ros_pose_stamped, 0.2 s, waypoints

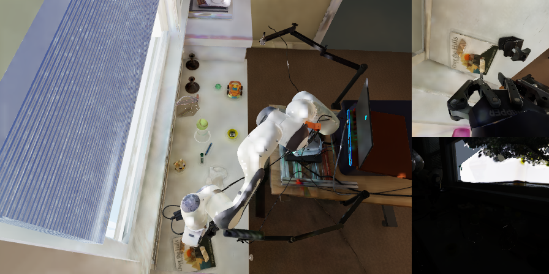R 494 609 140, -15 27 -95, -87 -50 0, 47. Camera 473 728 1394, 4 -46 -89, -100 -7 0
pose: {position: {x: 0.4939, y: 0.6088, z: 0.1401}, orientation: {x: -0.856, y: 0.494, z: 0.133, w: 0.079}}
gripper: {position: 0.0472}

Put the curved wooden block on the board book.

pose: {position: {x: 0.4912, y: 0.5993, z: 0.1400}, orientation: {x: -0.855, y: 0.494, z: 0.137, w: 0.076}}
gripper: {position: 0.0526}
